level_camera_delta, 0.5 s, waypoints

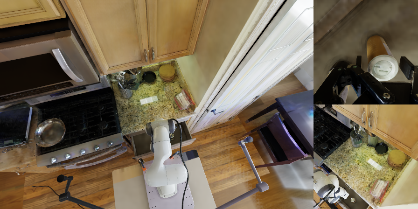R 57 1719 384, 4 100 9, -92 0 40, 70. Camera 1400, 0 90 44, 100 0 0

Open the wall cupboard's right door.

R499374500501500500501
